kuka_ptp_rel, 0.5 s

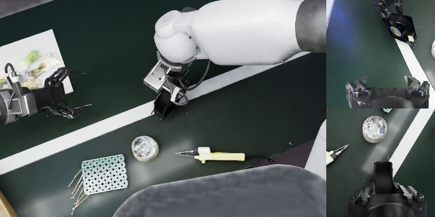R joints 68 73 -114 105 45 -5 -47, 395 -66 120, -5 5 -100, 70 71 0, 38. L joints 98 29 -41 -116 -48 -10 20, 436 161 159, 33 -64 -70, -91 -1 -42, 87. Camera 110 1 954, 28 -5 -96, -16 -99 0

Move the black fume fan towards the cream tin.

R: PTP_REL {A1 -0.40, A2 -2.73, A3 2.11, A4 3.33, A5 -14.78, A6 11.64, A7 -1.39}
R: GRIP(0.0)
L: GRIP(87.4)
